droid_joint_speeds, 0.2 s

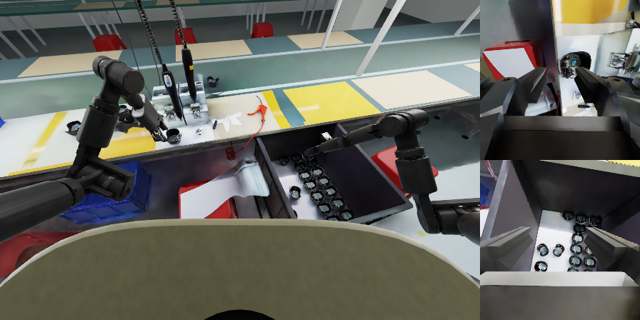R joints -61 58 81 -103 43 94 -5, 609 -345 49, 46 20 -87, 40 -92 0, 75. L joints -138 -92 116 -86 -12 114 -127, 645 342 121, 28 1 -96, 95 14 28, 45. Torso joints 33. Base. Camera 117 0 645, 59 0 -81, 0 -100 0

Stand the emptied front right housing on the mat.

done
